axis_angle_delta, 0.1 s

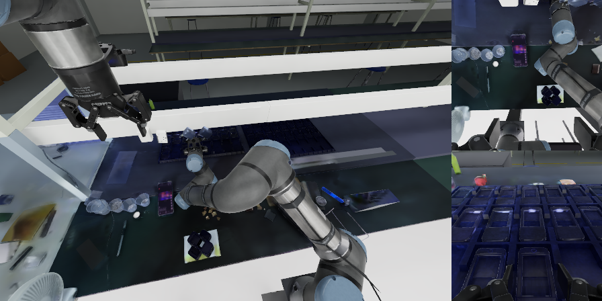R 796 67 26, 85 0 -53, 0 -100 0, 58. L 377 190 518, -1 0 -100, -1 -100 0, 88. Camera 54 0 786, 67 -11 -74, -16 -99 0

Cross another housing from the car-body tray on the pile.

right position: 0.1 0.0 -0.6; rotation: -0.86 0.18 -0.47 0.1; gripper: 5.4
left position: 0.0 0.0 0.0; rotation: -0.44 0.39 0.81 0.1; gripper: 8.8
